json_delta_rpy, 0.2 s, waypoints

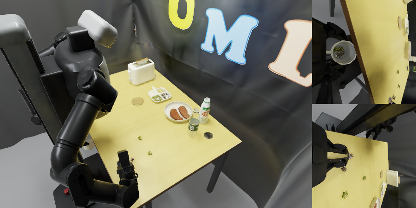R 47 -209 11, 16 82 -54, 98 -20 0, 11. L -62 132 -85, 66 -24 -71, -34 -94 1, 80. Camera -121 -832 962, 41 64 -65, 85 -53 0

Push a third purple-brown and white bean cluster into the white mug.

{"right": {"position": {"x": 4.2, "y": 14.4, "z": 1.2}, "rotation": {"roll": 0.0, "pitch": 0.0, "yaw": 1.5}}, "left": {"position": {"x": -0.1, "y": 0.1, "z": 0.0}, "grip": 0.42}}
